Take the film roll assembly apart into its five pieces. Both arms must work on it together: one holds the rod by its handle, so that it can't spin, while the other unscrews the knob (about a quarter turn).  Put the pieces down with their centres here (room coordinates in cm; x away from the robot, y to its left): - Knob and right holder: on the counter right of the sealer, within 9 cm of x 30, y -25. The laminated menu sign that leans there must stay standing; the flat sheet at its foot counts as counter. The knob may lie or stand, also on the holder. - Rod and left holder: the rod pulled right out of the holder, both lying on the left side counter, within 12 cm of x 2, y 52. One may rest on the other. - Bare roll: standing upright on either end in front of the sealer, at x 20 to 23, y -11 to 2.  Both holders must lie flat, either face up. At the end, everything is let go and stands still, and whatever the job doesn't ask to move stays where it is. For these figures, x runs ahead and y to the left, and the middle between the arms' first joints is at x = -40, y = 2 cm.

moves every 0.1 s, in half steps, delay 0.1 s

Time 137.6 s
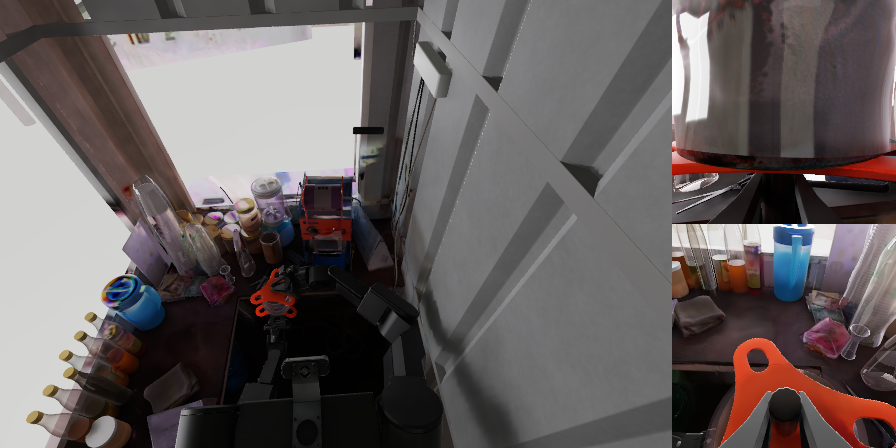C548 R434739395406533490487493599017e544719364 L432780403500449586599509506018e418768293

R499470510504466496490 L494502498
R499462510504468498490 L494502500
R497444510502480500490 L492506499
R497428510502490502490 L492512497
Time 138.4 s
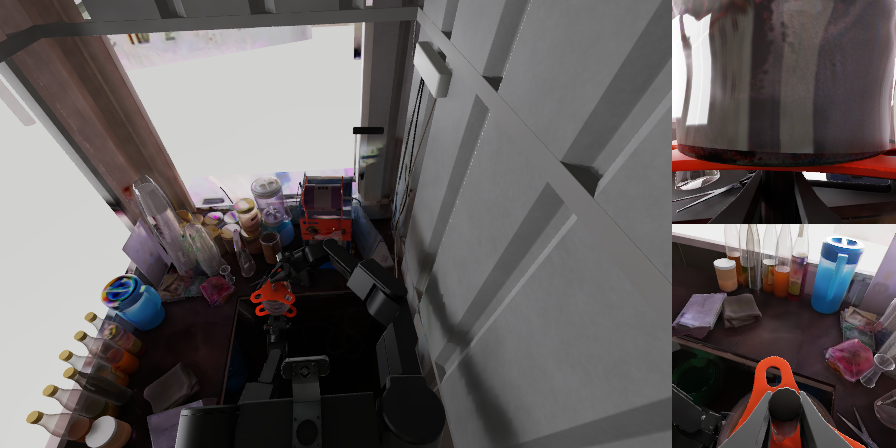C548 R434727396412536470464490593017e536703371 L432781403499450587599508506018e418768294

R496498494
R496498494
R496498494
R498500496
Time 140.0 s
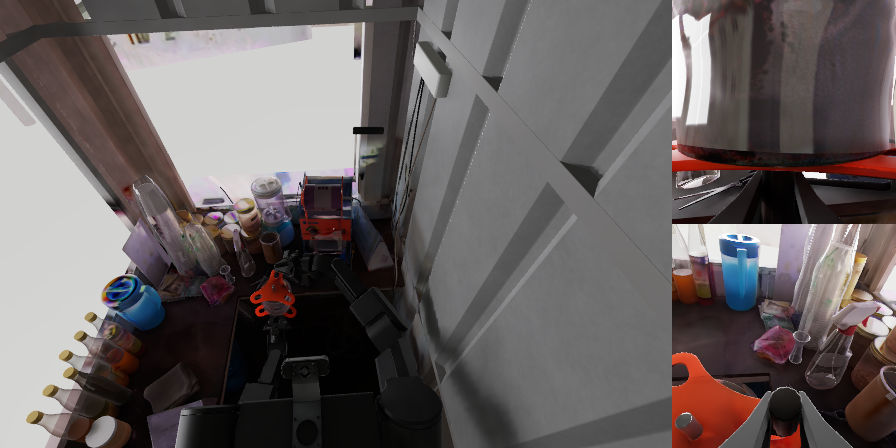C548 R440733418407525528525485596017e540736354 L432781403499450587599508506018e418769293

R660524593491582513490e507602400
R697540581485586511490e505592394
R725552557483588509490e505582392
R737562528484586505490e501570394
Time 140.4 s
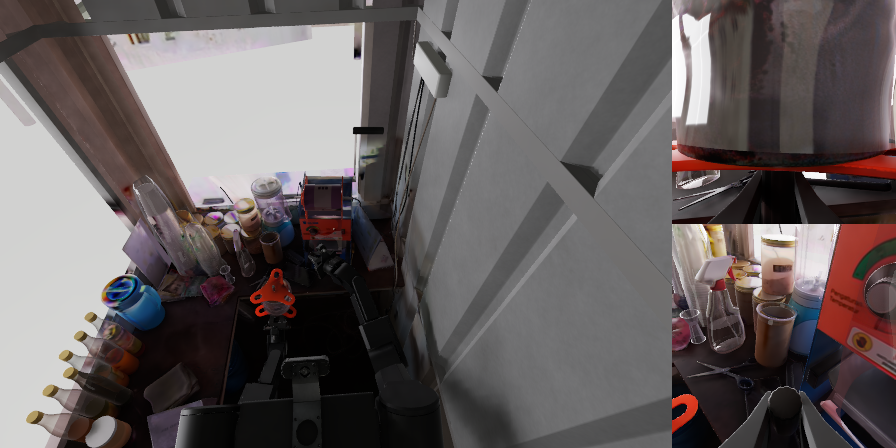C548 R473742434434526570572494569017e541752337 L432781403499450587599508506018e418769293

R733566497484578501490e499558398
R714562476484570501490e496544410
R685550464486560501490e497532426
R637534463490544499490e496522446
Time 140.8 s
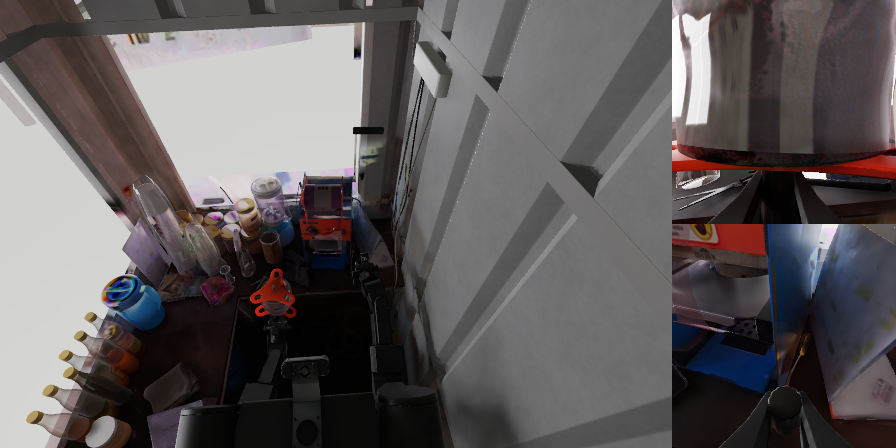C548 R518757433479537590597500523017e542763318 L432781403499450587599508506018e418769293

R580516473496526500490e494512468
R531502490500510500490e495504488
R506498498
hold
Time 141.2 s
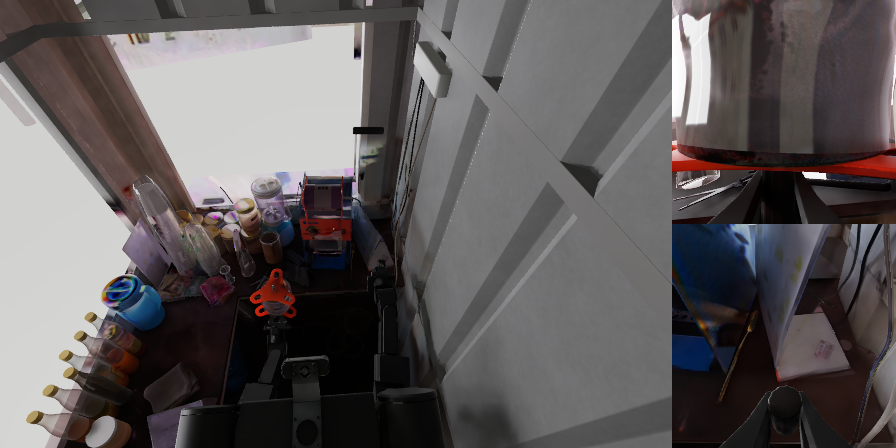C548 R532760429493540591600500507017e542766311 L432781403499450587599508506018e418769293

R504498502
R504498502
R504498502
hold
hold
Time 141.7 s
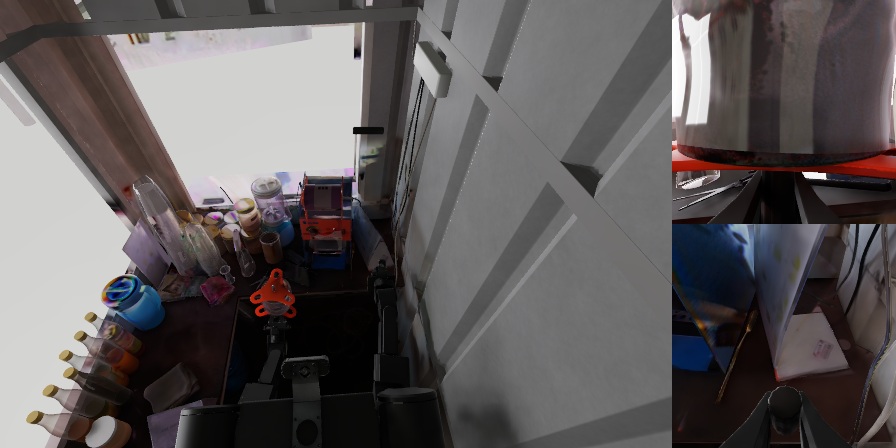C548 R533760428494541591600500507017e542766311 L432781403499450587599508506018e418769293

R511520521500506500490
R519540539500512500490
R523562552494514502490
R510544535494508502490
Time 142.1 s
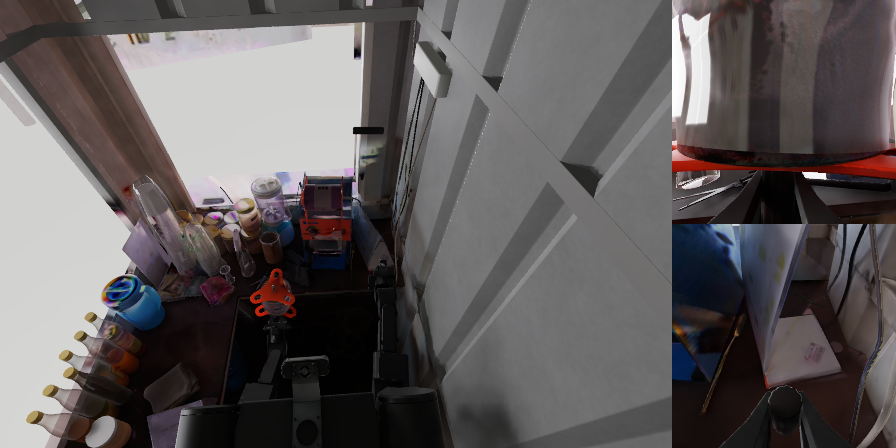C548 R536764433499539592600499501017e541765313 L432781403499450587599508506018e418769293

R512542535496508502490
R519546543498512502490
R522558556496512502490
R510542535496506500490e510484535
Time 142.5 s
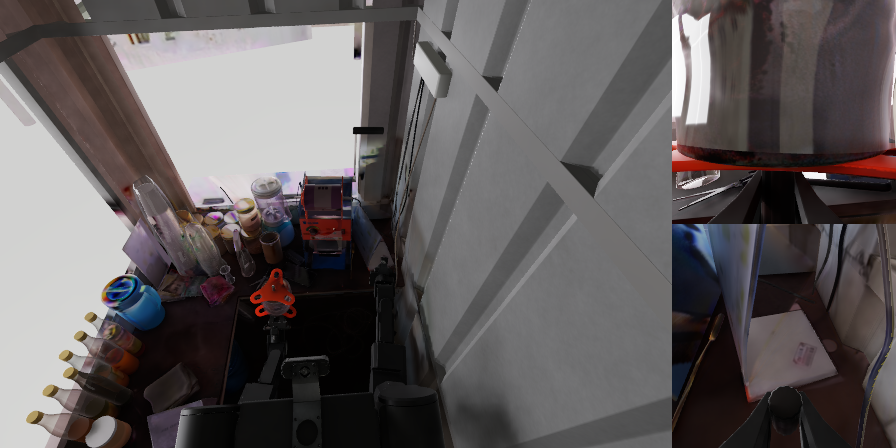C548 R539771441506539592600500494017e540763319 L432781403499450587599508506018e418769293

R510542537494504500490
R511538553498502500490
R524544566494506500490
R519528541494504500490
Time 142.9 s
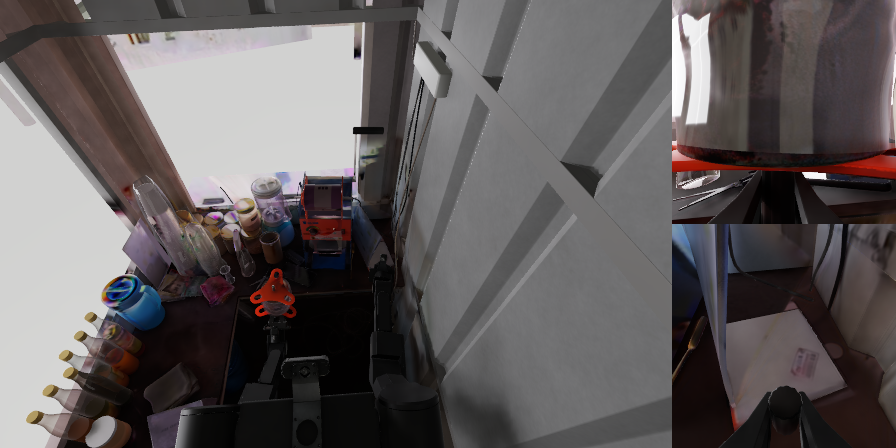C548 R541779451510539592599500489017e540758329 L432781403499450587599508506018e418769293

R514530533
R516528533
R520530537
R518516533
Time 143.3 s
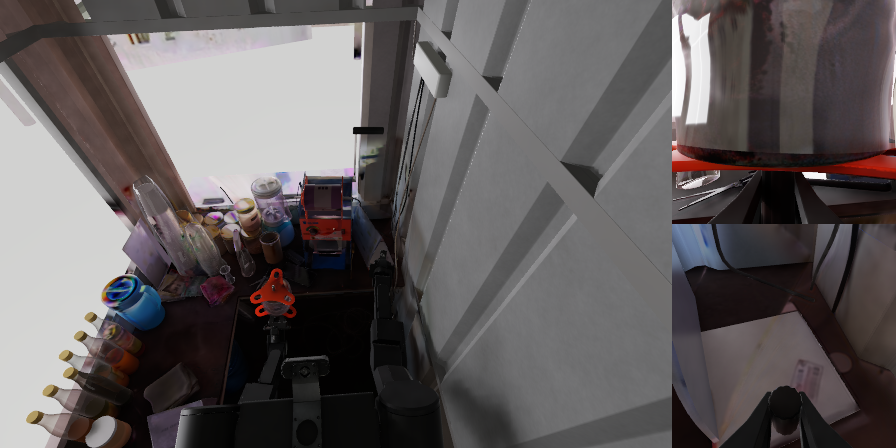C548 R541783457510540591599500489017e541753336 L432781403499450587599508506018e418769293

R516516525
R513518513
R512518507
R510516505
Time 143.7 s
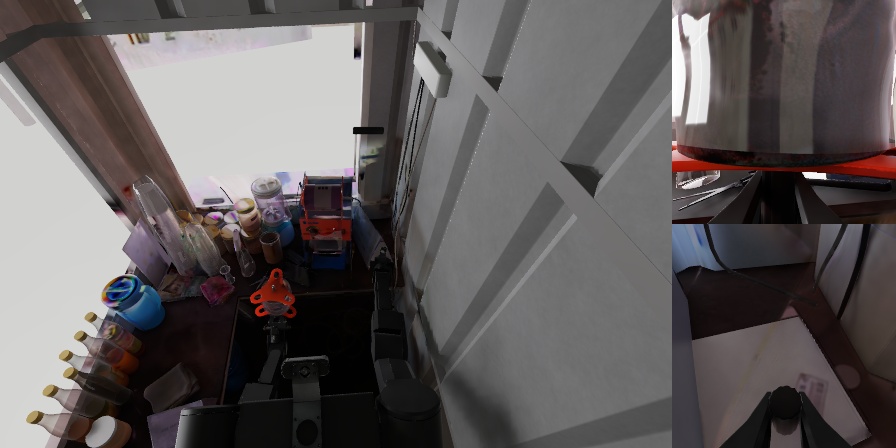C548 R542785461510541591599500489017e542748342 L432781403499450587599508506018e418769293

R512516507
R510514507
R512514507
R512512505
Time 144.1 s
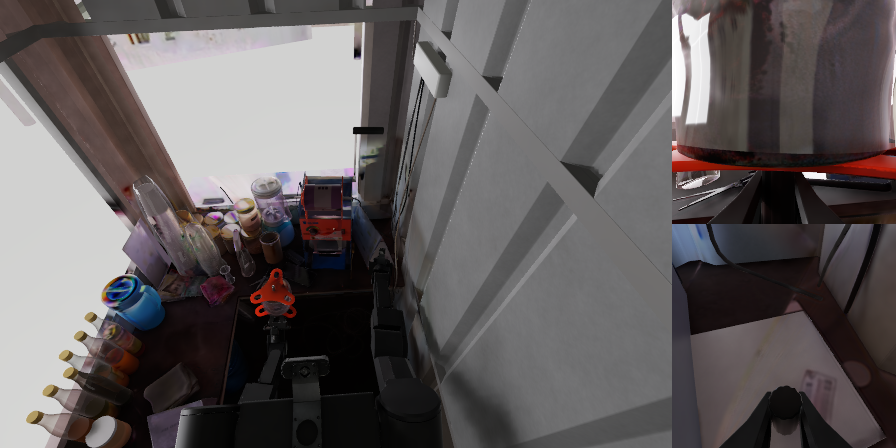C548 R541788462509541591599500490017e542746345 L432781403499450587599508506018e418769293

R514508503
R516502501
R516500501
R516500501
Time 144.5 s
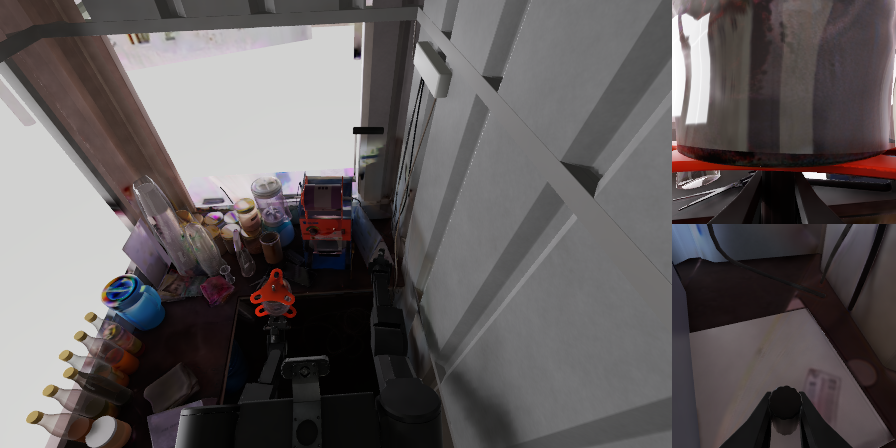C548 R541789463509541591599500490017e542745346 L432781403499450587599508506018e418769293

R516500501
R516500501
R512500501
R504500500
hold
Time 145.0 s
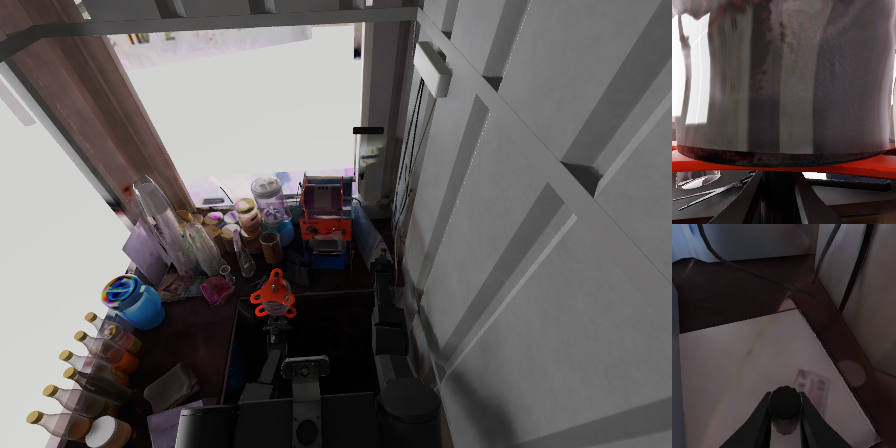C548 R543789463510541591599500489017e543745346 L432781403499450587599508506018e418769293

hold
R500498500500500500518
R498498500500500500518
R500498502502500500516
hold
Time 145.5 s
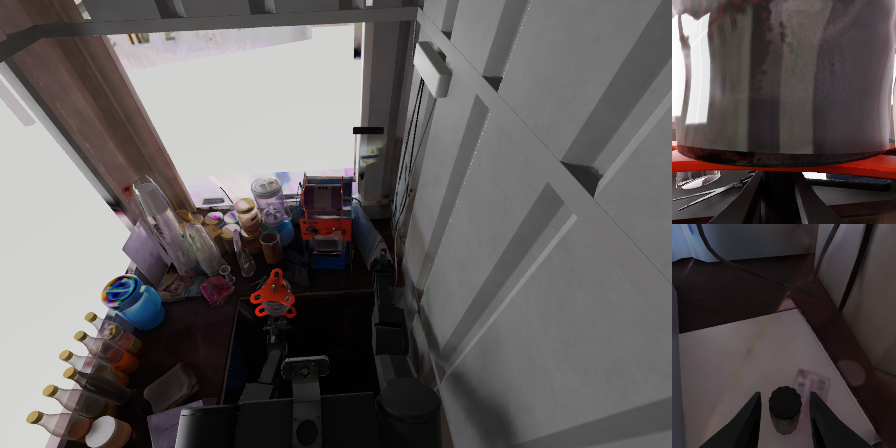C548 R543789463510541591599500489033e543745346 L432781403499450586599508506018e418769293

hold
hold
hold
R496486474
R494474445
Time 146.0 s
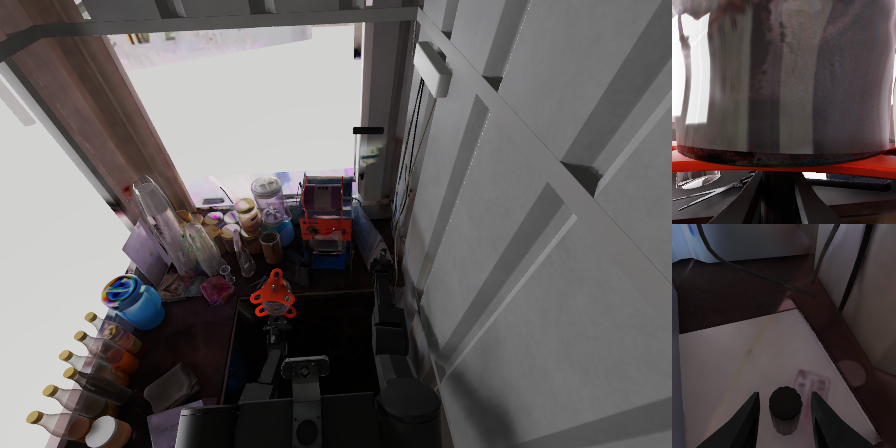C548 R543789462510542590599500489034e543746345 L432781403499450586599508506018e418769293

R493472455508500499500
R475474456506496500500
R465462452502494502500
R468448438508494501500
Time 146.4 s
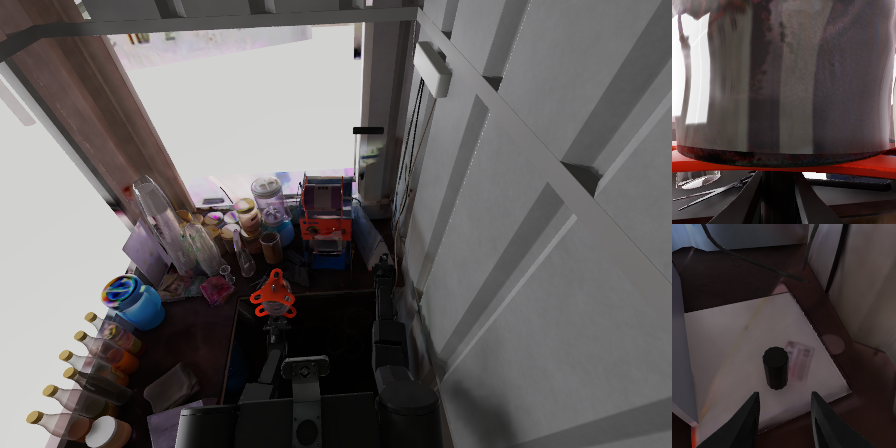C548 R543784452510543590599499489034e542756332 L432781403499450586599508506018e418769293

R475474448506494500500
R471472452506494502500
R463468447502492504500
R454458437506490504500
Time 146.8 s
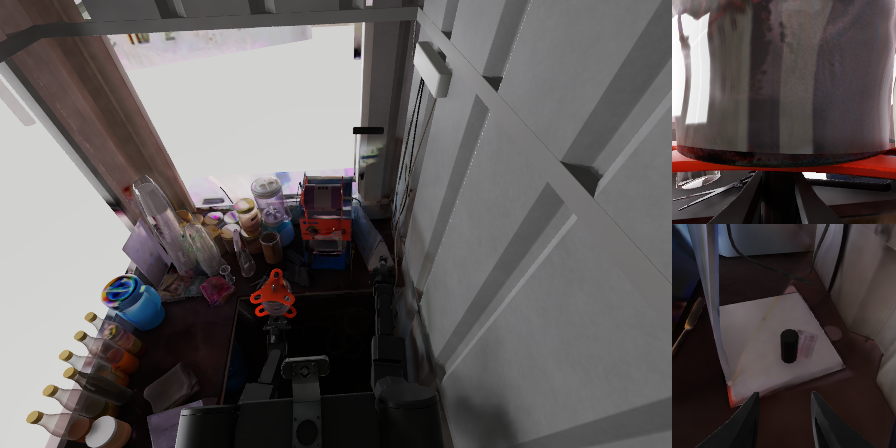C548 R539780443507543590600500492034e541761323 L432781403499450586599508506018e418769293

R465476452504492502500
R463476455504492506500e499516458
R453472453503490512500e499514460
R448464444503488510500
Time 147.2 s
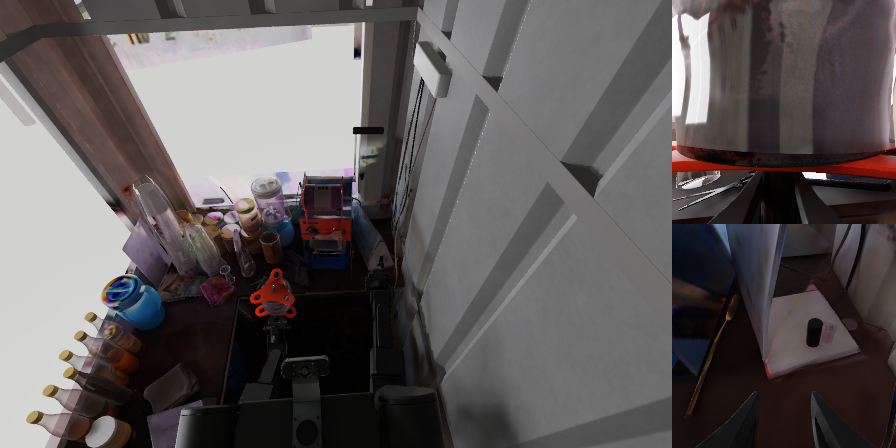C548 R530774433498541591600506500034e540765313 L432781403499450586599508506018e418769293

R467480458502494506500
R456476463503492510500
R441476458501488516500
R435474448503488518500
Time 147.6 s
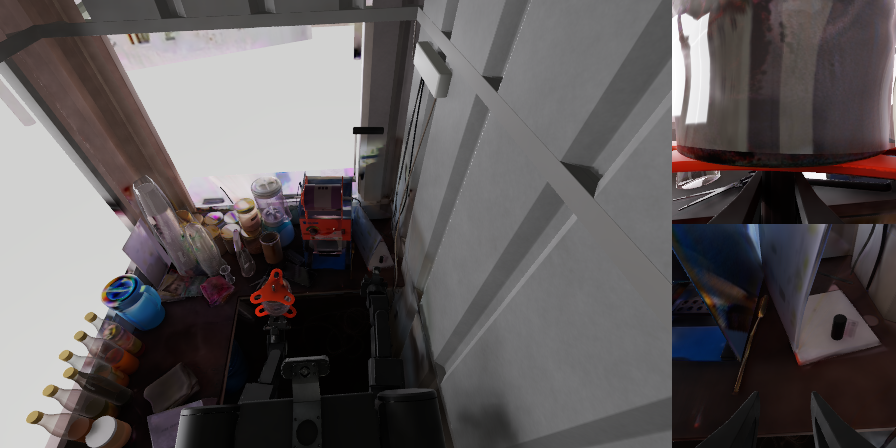C548 R525770427491541591599511505034e539767308 L432781403499450586599508506018e418769293

R452484461501492514500e500508470
R452480463501492512500e506506474
R449476459501488510500
R447474448503488516500
